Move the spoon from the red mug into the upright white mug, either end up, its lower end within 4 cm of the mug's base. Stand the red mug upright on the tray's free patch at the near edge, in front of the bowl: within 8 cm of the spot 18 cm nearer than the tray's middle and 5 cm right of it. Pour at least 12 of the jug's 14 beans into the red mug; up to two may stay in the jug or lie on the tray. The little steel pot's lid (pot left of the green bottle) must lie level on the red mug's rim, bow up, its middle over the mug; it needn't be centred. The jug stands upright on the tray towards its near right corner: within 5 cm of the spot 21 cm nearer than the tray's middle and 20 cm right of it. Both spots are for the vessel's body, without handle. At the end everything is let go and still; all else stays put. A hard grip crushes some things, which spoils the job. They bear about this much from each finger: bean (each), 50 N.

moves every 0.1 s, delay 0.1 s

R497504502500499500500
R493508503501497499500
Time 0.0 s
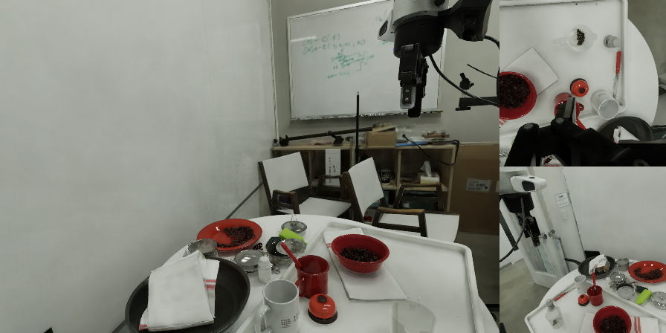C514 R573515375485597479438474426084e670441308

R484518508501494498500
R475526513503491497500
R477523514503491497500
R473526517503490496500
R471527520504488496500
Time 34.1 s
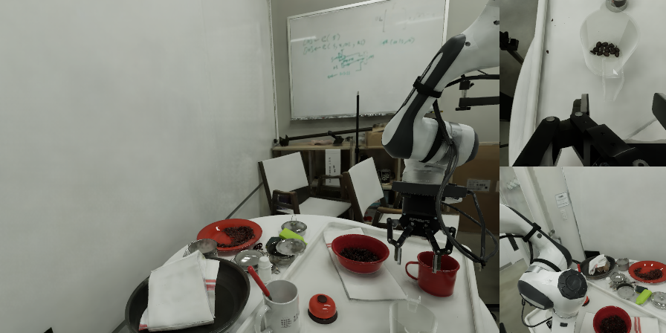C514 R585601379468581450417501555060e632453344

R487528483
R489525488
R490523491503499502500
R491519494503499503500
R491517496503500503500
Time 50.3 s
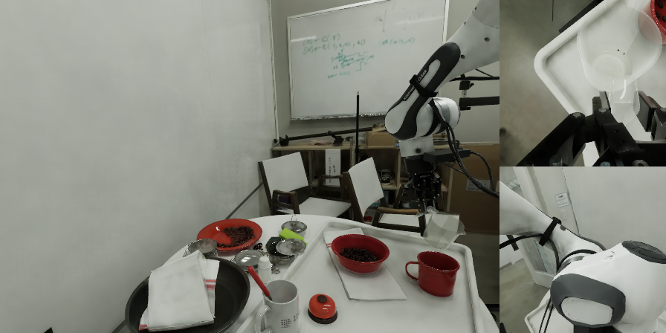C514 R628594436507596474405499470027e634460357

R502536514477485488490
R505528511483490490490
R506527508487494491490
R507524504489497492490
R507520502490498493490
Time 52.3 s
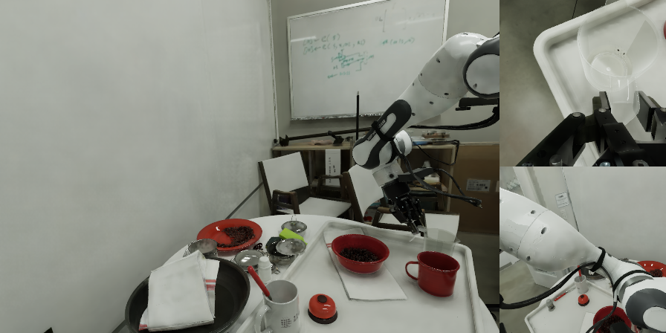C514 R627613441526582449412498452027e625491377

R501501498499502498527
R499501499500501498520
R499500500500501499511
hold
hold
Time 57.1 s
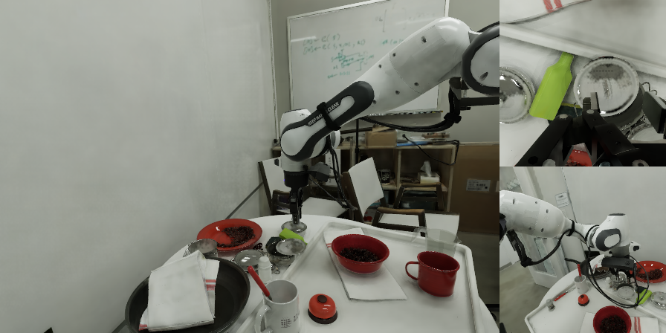C514 R531599449498600498467497406044e606493365

R486508504503494502500
R486508504503494502500
R488508504503494502500
R490506503503495502500
R492505503503495502500
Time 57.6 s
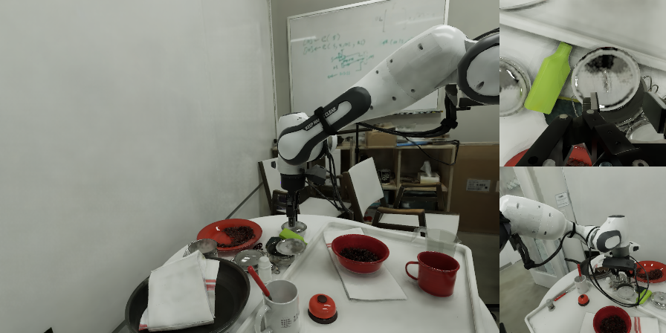C514 R528601449496600499469498405044e605495366

R494503503503495501500
R494503503503495501500
R495502503503496501500
R495503502502496501500
R496503502502497501500
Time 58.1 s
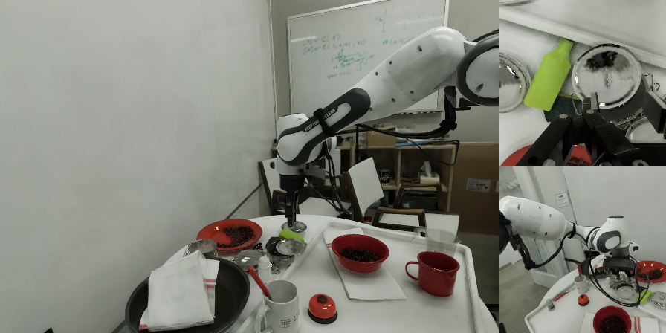C514 R527601450496600500470499404044e605496366

R498502502502498501500
R499501502
hold
R503500500
R503499499
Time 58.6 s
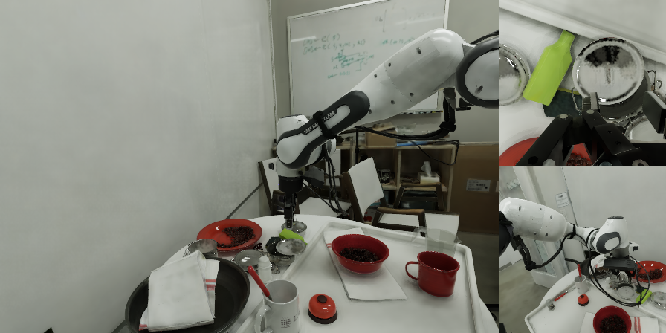C514 R526602450495600502473500404044e605497365

R502500499
R502500498
R502500498
R501500498
R501499498
R501498498
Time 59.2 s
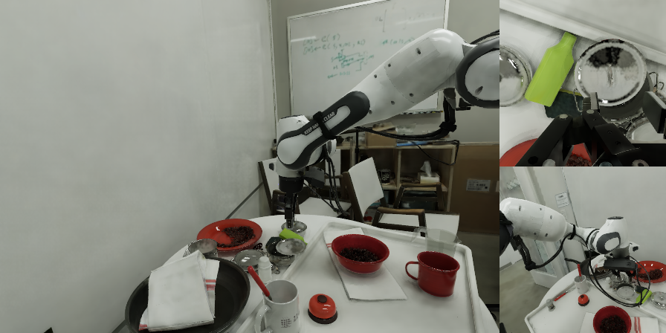C514 R526602450495600502473501404044e605497365

R500498498
R500498498
R500502498499499500500
R501506499
R501518500499495500500
R500529501499493500500
R498539503500493500490
R497545505500494501490
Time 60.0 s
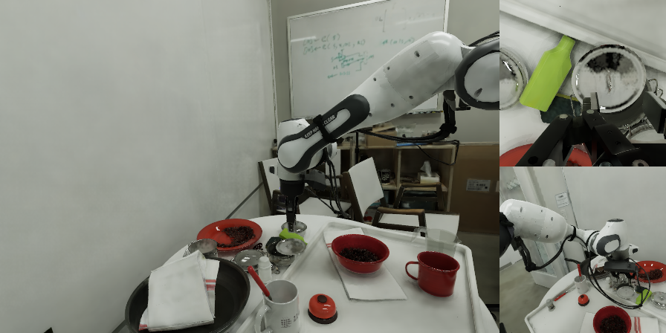C514 R527606449496600501477500403043e604498366

R495540506500496501489
R492533507
R491524508
R490518508
R491512508
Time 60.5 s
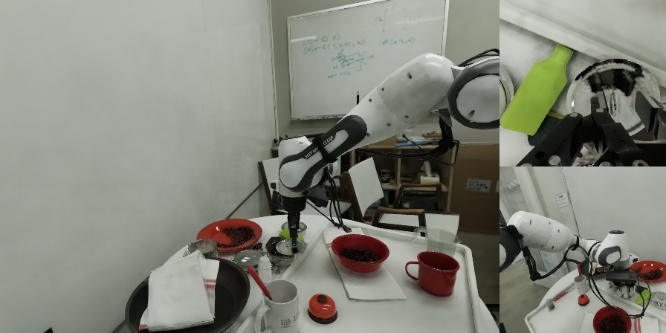C514 R528618449497600501480500402031e603505367

R492508507
R492505507
R493504507
R493503506500500502470
R494503506499500502470
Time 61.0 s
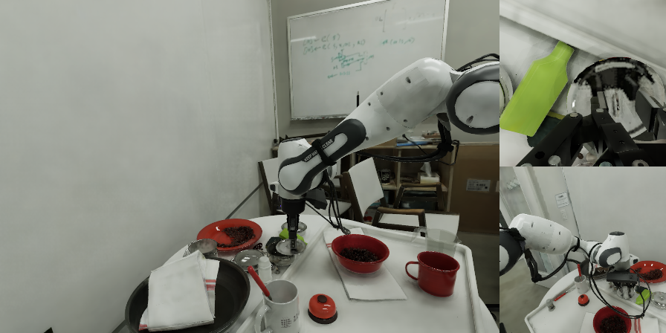C514 R527620449497600501480501402029e603507367

R494502505499500502473
R494501505499500502482
R494500504499500502491
R494500503
R494500503
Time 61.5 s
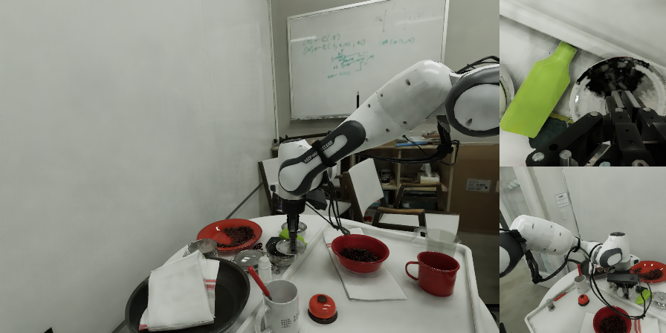C514 R527620450497600501480501402003e603508367

R495500503
R497494502
R499489500
R500474499
R501462498
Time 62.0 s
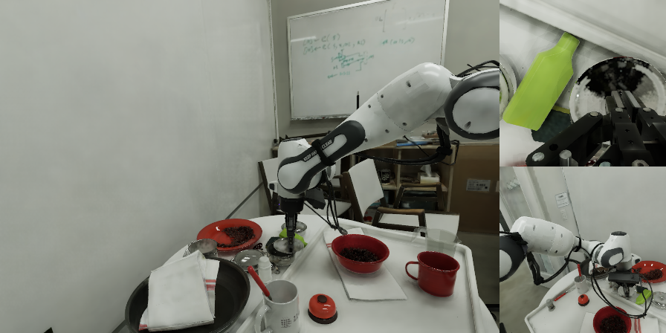C514 R526619451494600501480500402003e603509368

R503460496
R505462494
R507474493
R509485492
R510493491
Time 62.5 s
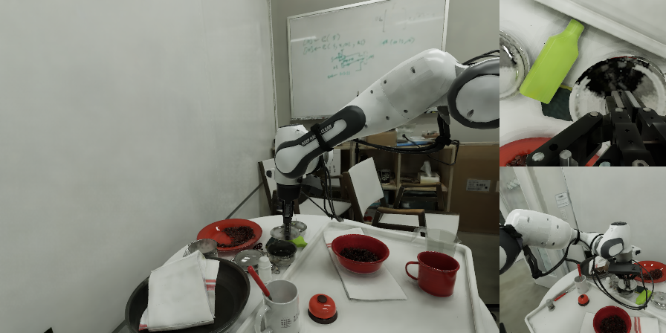C514 R524609453493600502480500402003e604505368

R510496491
R510496491
R509496491
R509498491
R509502492
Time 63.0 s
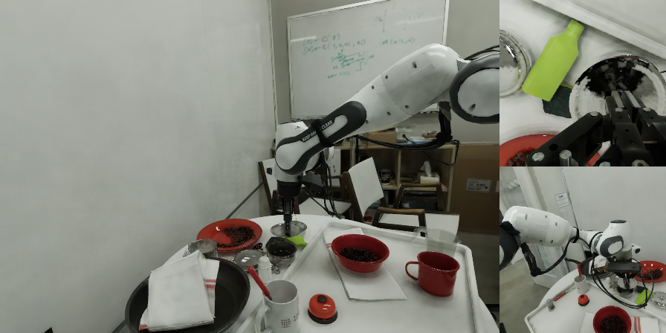C514 R524606453493600502480500402003e604503367

R507506493
R504507496
R502505499
R500502502
R499500504
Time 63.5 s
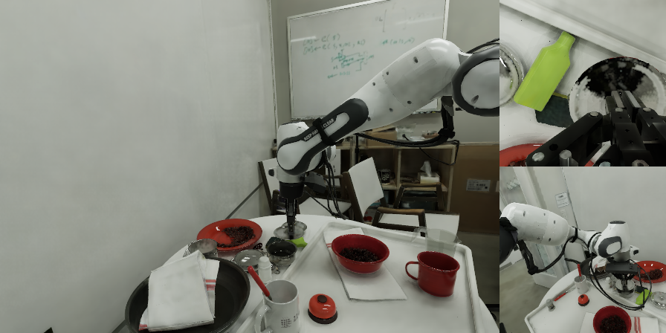C514 R526607450495600499480499402003e605500367

R498500505
R498500504
R498500504
R498500504
R498500504
R497500503
R497500502
R498501502
R499502501
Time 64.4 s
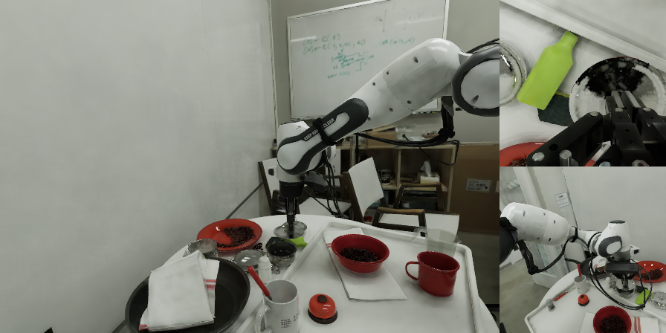C514 R526607450495600500480499402003e605500367

R499503501
R499503501
R499503501
R499503501
R499502501
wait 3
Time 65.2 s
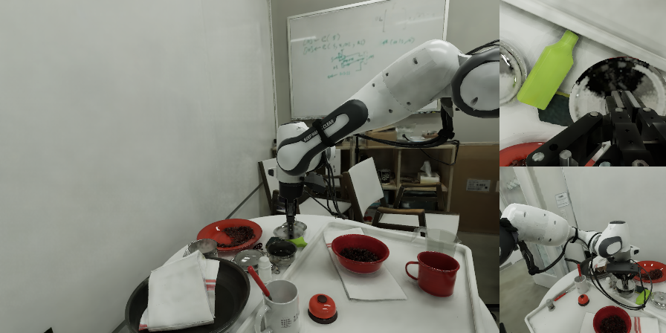C514 R526607451495600501480500402003e604501367

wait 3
R505496497
R509492495
R523483487500503500497
R536473478500504500497
R547469469499505500497
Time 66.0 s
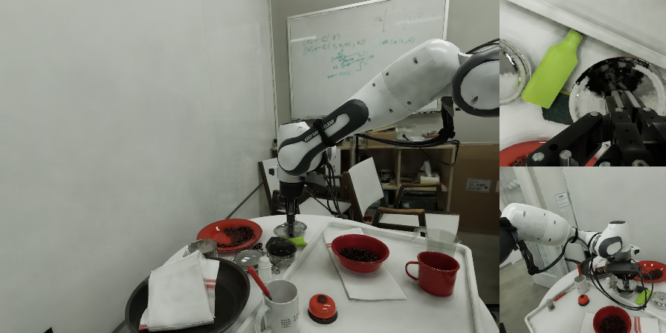C514 R527607452494600502480501402003e605499366

R553467462498506500497
R556470457497506500497
R547477460497505500497
R547483459497505501497
R547488459497505501497
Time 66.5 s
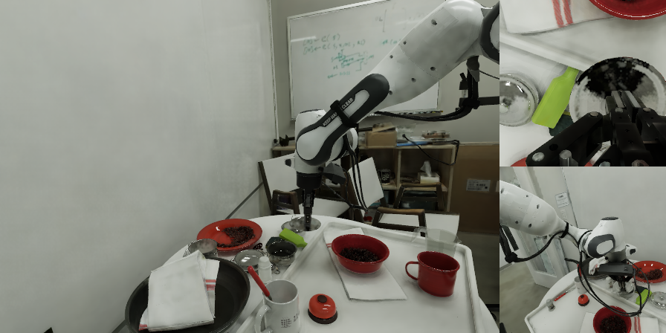C514 R541599446495600504475502403003e611481361

R551491457497505501497
R542491463498505502497
R543491462498505502497
R544491461498505502497
R548491459498505502497
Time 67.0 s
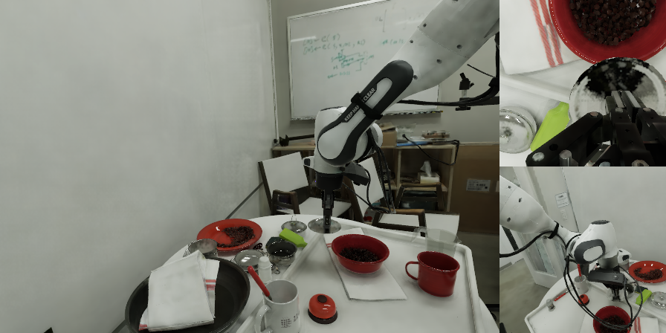C514 R554598438496600504471502404003e616470356

R540491464498504503497
R541491464498504503497
R543491463498504503497
R548492461498504503497
R540491466498503502497
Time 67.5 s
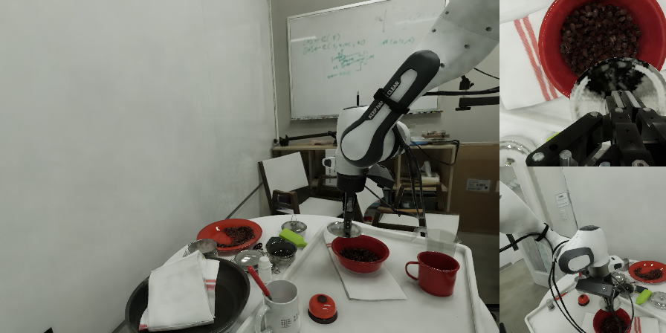C514 R567599430496600504466502406003e622462352

R541491465498503503497
R542491465499503503497
R546492462499503503497
R539491467499501503497
R540491466499501503497
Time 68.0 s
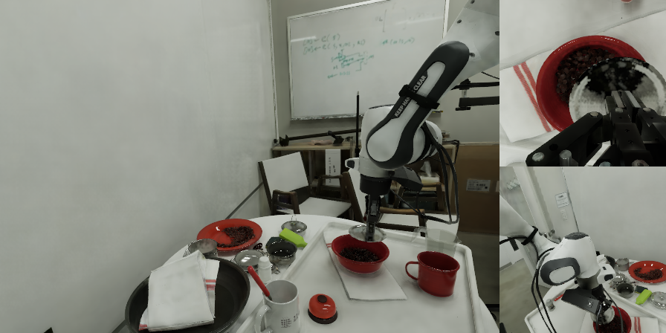C514 R580599422496600504461502408003e629456348

R541490465499501503497
R546491463499502503497
R538491468499501502497
R539491467499501503497
R541491466499502503497
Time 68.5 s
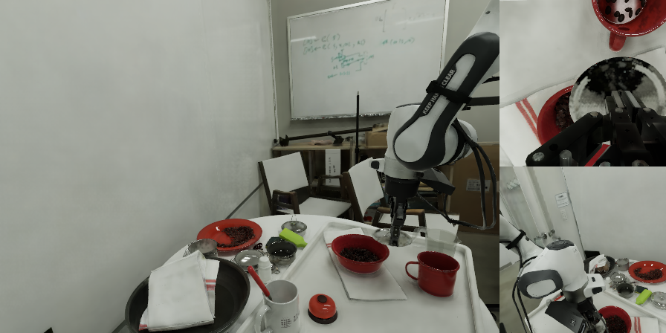C514 R593599415495600503458501409003e635451343

R545492464500502503497
R538492469
R538495468500501503497
R536498469500501503497
R536501470500501502497
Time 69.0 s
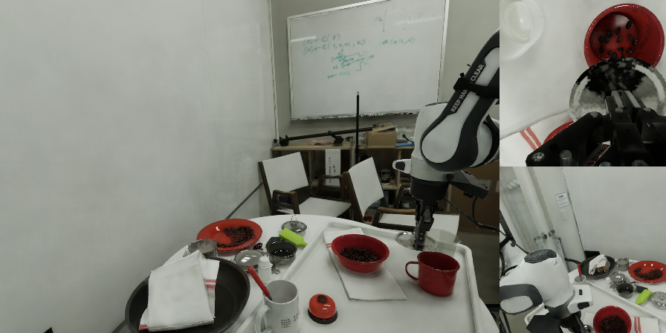C514 R606599407495600503454501411003e641447339

R530500474
R520504480
R512507485
R507509488
R505511489
